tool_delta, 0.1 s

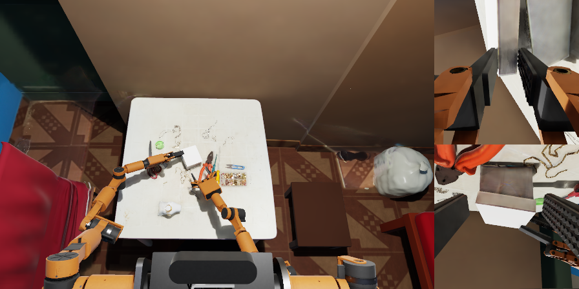R -63 1414 505, -39 51 76, -89 0 -46, 70. L -164 1403 596, 79 41 45, -48 88 3, 20. Camera 1496, 2 91 42, 100 -2 0

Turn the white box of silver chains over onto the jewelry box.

R500500500500500500503 L500503499509499502496
